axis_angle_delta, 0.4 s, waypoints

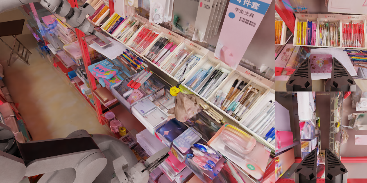R 425 -343 125, 100 -3 0, 0 0 100, 37. L 568 344 293, 63 3 -78, 4 -100 0, 99. Camera 110 -563 840, 44 56 -70, 78 -63 -1

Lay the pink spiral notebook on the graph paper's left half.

right position: 0.0 0.0 0.0; gripper: 3.8
left position: 1.8 0.9 -0.9; rotation: 0.04 0.02 1.00 1.0; gripper: 9.5
